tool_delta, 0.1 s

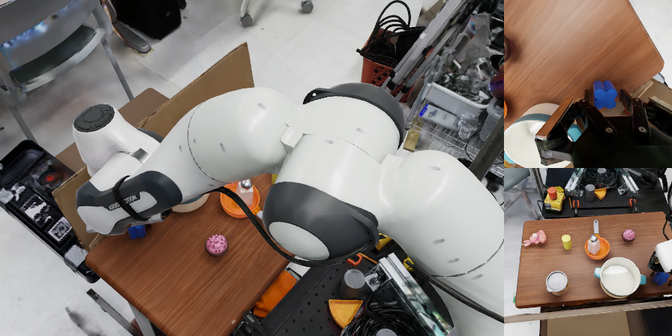R -252 927 562, 1 100 1, -98 1 -19, 58. Camera 954, 0 79 61, 100 0 0

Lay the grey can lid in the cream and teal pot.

R504498495499501500499
